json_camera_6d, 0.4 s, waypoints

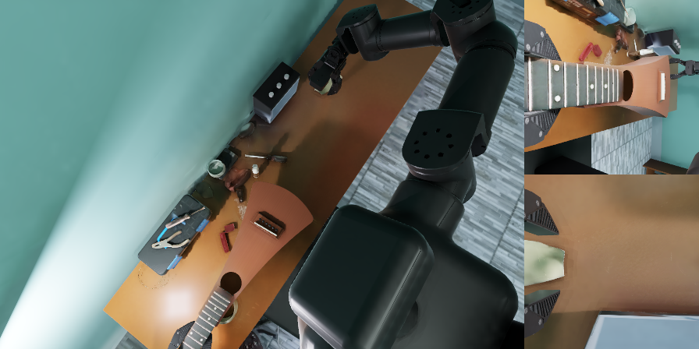R 222 -328 1092, 0 21 98, -81 -58 12, 68. L -170 433 811, 47 -60 64, 84 53 -12, 51. Camera 1041, 0 -21 -98
{"right": {"position": [0.222, -0.328, 1.092], "rotation": [-0.591, 0.788, -0.174, -0.807, -0.578, 0.122], "gripper": 0.068}, "left": {"position": [-0.170, 0.433, 0.811], "rotation": [0.271, -0.593, -0.758, 0.838, 0.532, -0.116], "gripper": 0.051}}

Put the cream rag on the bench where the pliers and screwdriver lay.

{"right": {"position": [0.220, -0.322, 1.122], "rotation": [-0.597, 0.783, -0.173, -0.802, -0.585, 0.123], "gripper": 0.035}, "left": {"position": [-0.170, 0.433, 0.811], "rotation": [0.272, -0.592, -0.759, 0.838, 0.533, -0.116], "gripper": 0.010}}
